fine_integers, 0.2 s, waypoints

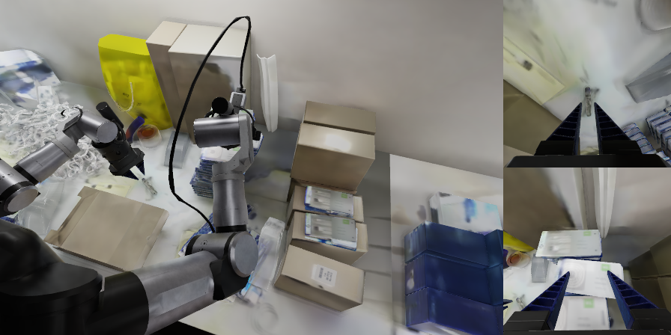R 607 -225 260, 71 15 -69, 14 -99 -7, 75. L 462 130 51, 9 -9 -99, 86 -50 12, 27. Camera 44 -438 918, 55 17 -82, 29 -96 0
60697,-22533,25977,-27791,-1587,-11819,7472,46172,13023,5102,26184,15050,455,2656

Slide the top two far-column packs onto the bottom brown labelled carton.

60918,-22420,25887,-27767,-1599,-11786,7470,46263,12716,5214,26167,14993,539,2631
